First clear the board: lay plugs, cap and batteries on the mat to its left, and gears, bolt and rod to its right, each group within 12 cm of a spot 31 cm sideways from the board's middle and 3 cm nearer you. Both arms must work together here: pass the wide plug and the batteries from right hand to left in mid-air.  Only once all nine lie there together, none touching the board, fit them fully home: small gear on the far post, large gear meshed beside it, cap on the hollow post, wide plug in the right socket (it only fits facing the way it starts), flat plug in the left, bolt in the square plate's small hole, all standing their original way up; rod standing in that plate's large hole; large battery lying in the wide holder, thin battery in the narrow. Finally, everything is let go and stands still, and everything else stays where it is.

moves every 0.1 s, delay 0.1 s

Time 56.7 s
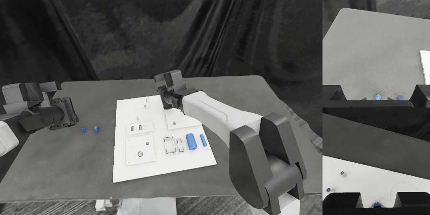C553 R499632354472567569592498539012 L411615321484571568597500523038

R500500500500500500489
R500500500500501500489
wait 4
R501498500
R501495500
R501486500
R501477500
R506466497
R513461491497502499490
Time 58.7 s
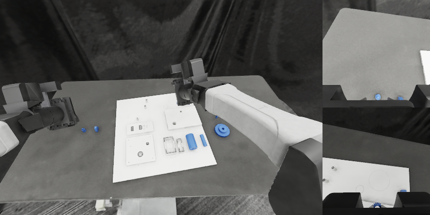C553 R518619346482570569596498527012 L411615321484571568597500523038

R539480486504509501490
R538476488505509501490
R540476487506509501490
R548479482505511501490
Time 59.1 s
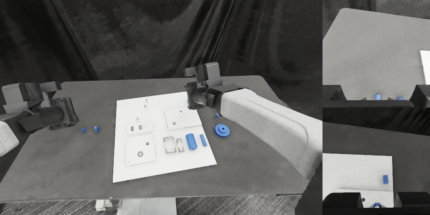C553 R528618342487570570598498520012 L411615321484571568597500523038

R540481486504509500490
R540480487504509500490
R540481485504509500490
R546484479503510500490
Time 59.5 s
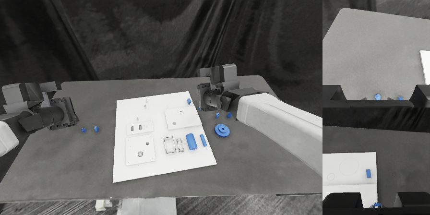C553 R539617339493569572599498512012 L411615321484571568597500523038

R539484483503509500490
R539483484504509500490
R539484482504509500490
R545486478503510500490
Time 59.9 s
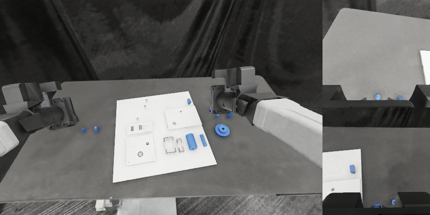C553 R550616335499569572600498503012 L411615321484571568597500523038

R538486483503508500490
R537489483503508500490
R536493481503507500490
R539496477503507500490
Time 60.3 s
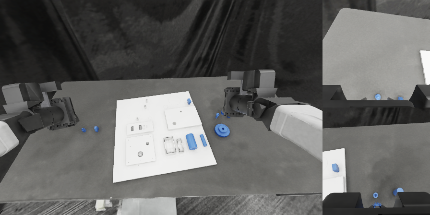C553 R562616332506569572600498494012 L411615321484571568597500523038

R542502478503508500490
R540506480504507499490
R527504486504504499490
R518508489504501499490
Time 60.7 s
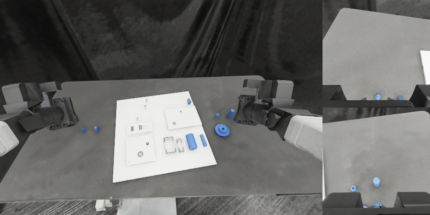C553 R575622326514570570598498483012 L411615321484571568597500523038

R512509494505500499490
R510510495504499499490
R508513495503499500490
R506513496503498500490
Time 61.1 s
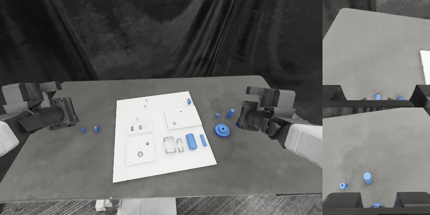C553 R577625325516568572598498481012 L411615321484571568597500523038

R504516496
R503517494
R503516494
R503514494
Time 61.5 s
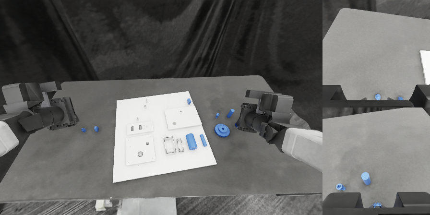C553 R577629326515567573598498481012 L411615321484571568597500523038

R503514494
R503513493
R503512492
R503512491
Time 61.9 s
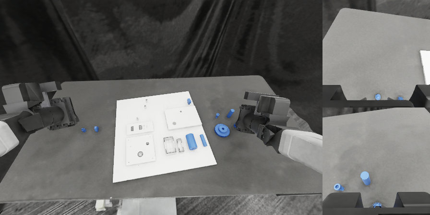C553 R577631326516566574598498481012 L411615321484571568597500523038

R503510491
R503509491
R503508491498498500490
R503508491
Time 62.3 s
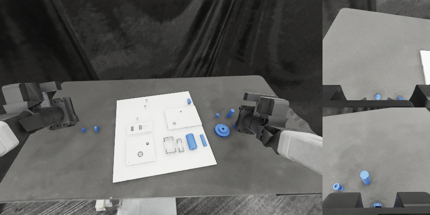C553 R577631326516566574598498481012 L411615321484571568597500523038

R503508491497498500490
R503508490497498500490
R502507491497499500490
R500505494
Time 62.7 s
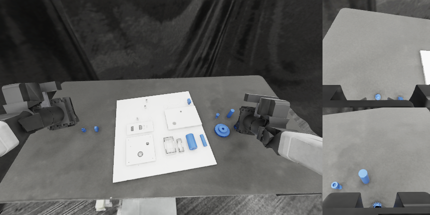C553 R578633325515567573598498482012 L411615321484571568597500523038

R499501497
hold
hold
hold
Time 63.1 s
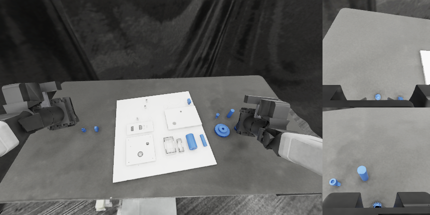C553 R578633325515567573598498482013 L411615321484571568597500523038

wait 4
R500496499500500501528
R500492498500500501528
R499481499500500501525
R499470501
R492457508504498500500
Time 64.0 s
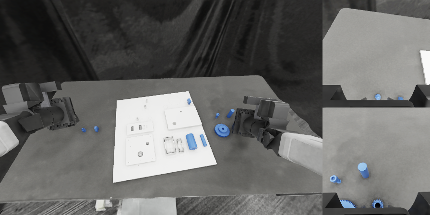C553 R577634322514570570599498483039 L411615321484571568597500523038

R486447518508496499500
R474452525511493499500
R463463528512490500500
R463474524510490500500
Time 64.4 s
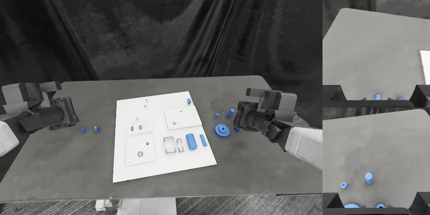C553 R571624327509566575599498489039 L411615321484571568597500523038

R463480527512490501500
R464482533514490501500
R460484539517489501500
R467488535515491501500
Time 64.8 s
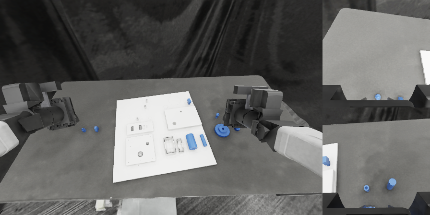C553 R562623330502562579600500498039 L411615321484571568597500523038

R466492535514491501500
R465492536515491501500
R458492538516489501500
R464490534515490501500
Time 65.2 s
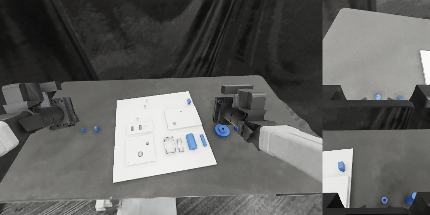C553 R552626336494556582600501507039 L411615321484571568597500523038

R465486534515491501500
R469483535516492500500
R469483536516492500500
R469485532515492501500
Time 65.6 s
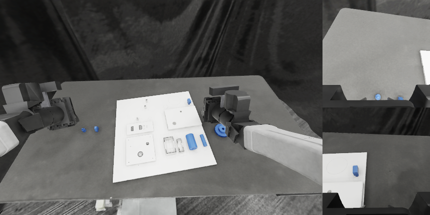C553 R543627341487551585599500515039 L411615321484571568597500523038

R477484526513494501500
R480484524512495501500
R482483523511495501500
R481484523511495500500
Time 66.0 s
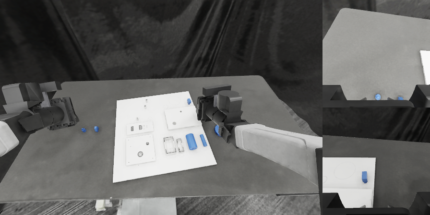C553 R539628344483546587598500519039 L411615321484571568597500523038

R481486521510495500500
R481487519509495500500
R482488519509496501500
R483488519509496501500
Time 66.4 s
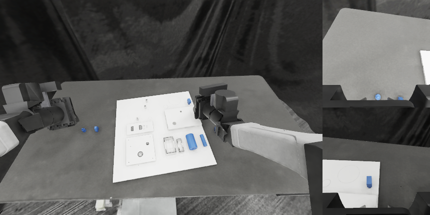C553 R536628346480544587597500523039 L411615321484571568597500523038

R485487518509497501500
R487487516508497501500
R488486515508498501500
R489486514507498500500
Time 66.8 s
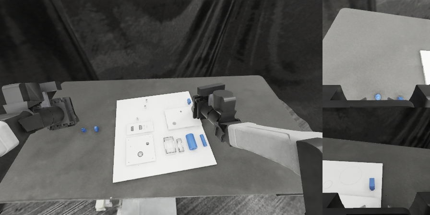C553 R535628347479542588597500524039 L411615321484571568597500523038

R490486514507498500500
R490487513507498500500
R492489511506499500500
R496493506504499500500
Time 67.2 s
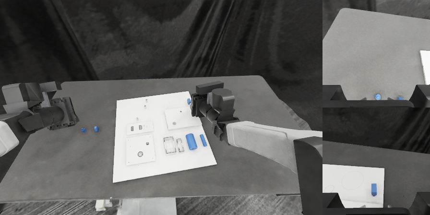C553 R532626350477538589597499525039 L411615321484571568597500523038

R499497503
hold
hold
R501502500
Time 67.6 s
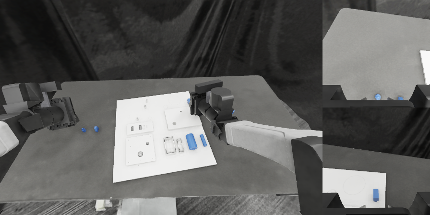C553 R532625351477537590597498526039 L411615321484571568597500523038

hold
hold
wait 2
R500500502499500500494
R500501504499500500494
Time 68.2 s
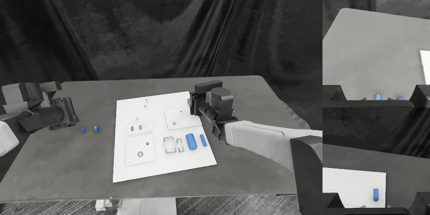C553 R532625351476536590597498526035 L411615321484571568597500523038

R498503508
R496508509
R496514509498499500500
R495517508497499500500
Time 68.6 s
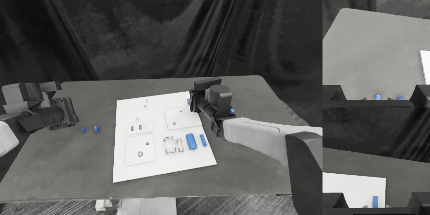C553 R531624355476535591597498526033 L411615321484571568597500523038

R495516505497499500500
R495512504
R495508503
R495508503
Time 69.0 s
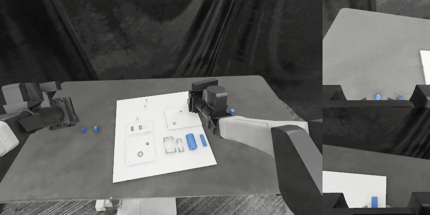C553 R530629358477537590597498526033 L411615321484571568597500523038

R495507502
R495508501
R495507501
R495504501
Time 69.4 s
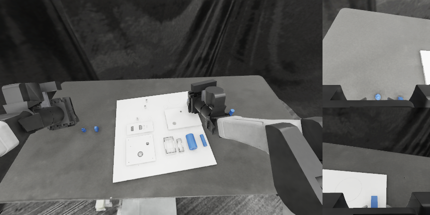C553 R530632358477538590597498526033 L411615321484571568597500523038

R495501500
R495499500
R495499500
R496499500
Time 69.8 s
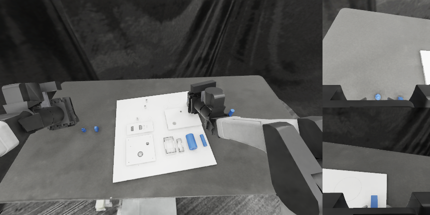C553 R530632358477538590597498526033 L411615321484571568597500523038

R496500499
R496500500
R497500499
hold
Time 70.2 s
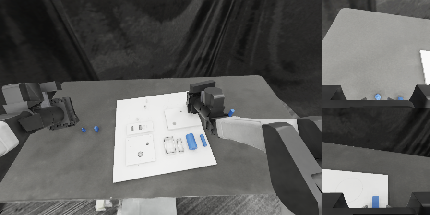C553 R529632358476537590596498527033 L411615321484571568597500523038

hold
hold
hold
R501501500500500500467
R501501500500500500467
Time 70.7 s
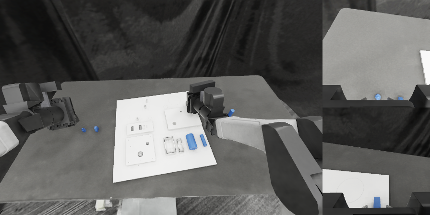C553 R529632358475537590596498527014 L411615321484571568597500523038

R501501499500500500481
R501502499500500500491
R501502499500500500492
R501502499499500500492
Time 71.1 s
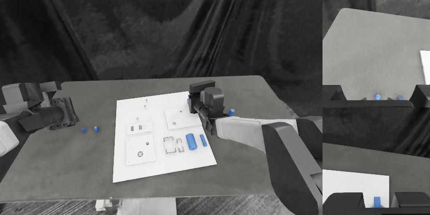C553 R529631358475536590596498527009 L411615321484571568597500523038

R501502499
R501503499
R501503499
R501503499
R501502499
R501502499
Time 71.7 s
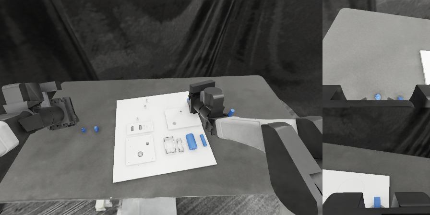C553 R529632358475536590596498527009 L411615321484571568597500523036

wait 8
R500498499 L500500500500500500495
R500495499 L500500500500500500495
R500485499
R500475499
R496462494
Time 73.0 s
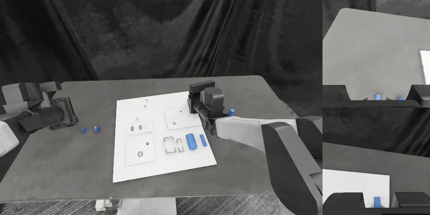C553 R529632358475538589596498528009 L411615321484571568597500523032

R493450489501501500492
R486443481504502501492
R478440476507503501492
R480452475507504502492
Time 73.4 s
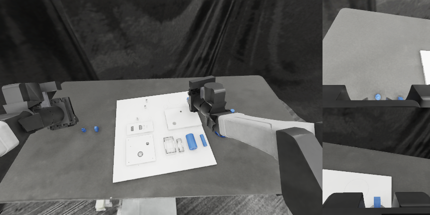C553 R525622354474538589596498529009 L411615321484571568597500523032

R481469471505506501492 L503499499499501499500
R484481468503509501492 L506498497
R483483465504510501492 L508497496498501499500
R488477475506509502492 L508497496
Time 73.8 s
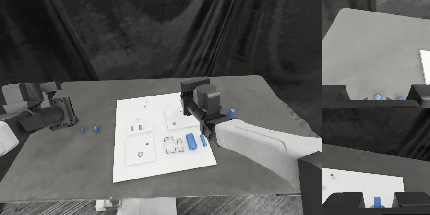C553 R516620343475540588596497528009 L411615321484571568597500523032

R488470478509509503492 L515495493495501499500
R488466478511510504492 L522492492494502499500
R484467472511511504492 L527488490493502498500
R486467479511509505492 L521488491495500499500
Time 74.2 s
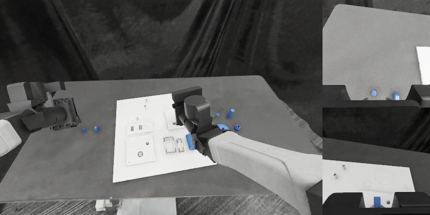C553 R509620332478540589597496526009 L418615320488575565598500518032

R484465479512509506492 L524486487493500499500
R486466479512510506492 L528483484491499499500
R485466473512511506492 L535478482490500499500
R487467479512510506492 L529480485492500499500
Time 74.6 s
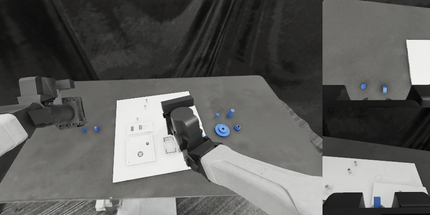C553 R503619324481538591597494523009 L426613318490579560599500516032

R486467478512510507492 L529483480490499499500
R487468478512511507492 L529485477488499499500
R485469472511511507492 L534483476487499499500
R487469478510510507492 L529487480490500499500
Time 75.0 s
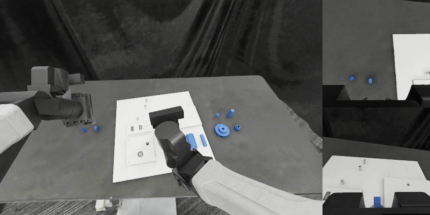C553 R495618315484534592598493520009 L436607315493584554599500513032

R488469478510510508492 L529491478488499499500
R490472476510511508492 L529495475485499500500
R487473471510512507492 L535492475484499500500
R490475476509510507492 L529496480486499500500
